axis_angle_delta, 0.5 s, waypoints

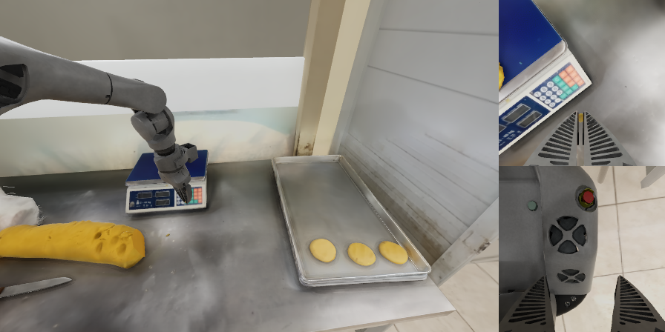R -23 -230 -401, -2 0 -100, 0 -100 0, 119. L 590 252 109, 14 -3 -99, -53 -85 -6, 8. Base. Camera 56 23 648, 81 -1 -59, -1 -100 0

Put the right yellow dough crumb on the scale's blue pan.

right rotation: -0.16 0.88 0.44 0.1; gripper: 11.9
left position: 12.4 -0.8 6.7; rotation: -0.23 -0.42 0.88 28.1; gripper: 0.7
base: 0.0 0.0 0.0
